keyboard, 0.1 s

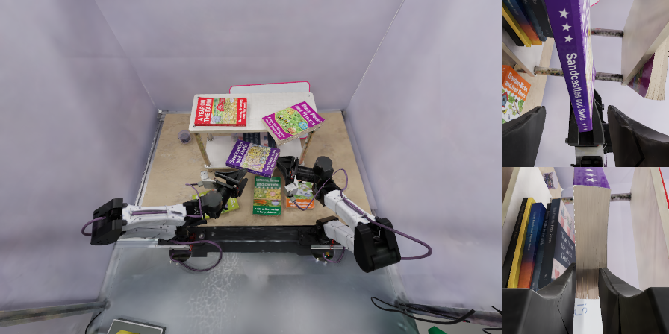R 97 723 433, -97 7 25, -4 -99 11, 20. L -35 723 369, 39 10 91, 1 -99 11, 64. Camera 952, -1 87 49, 100 1 0

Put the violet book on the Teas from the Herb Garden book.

R> x20 L> d1 f1
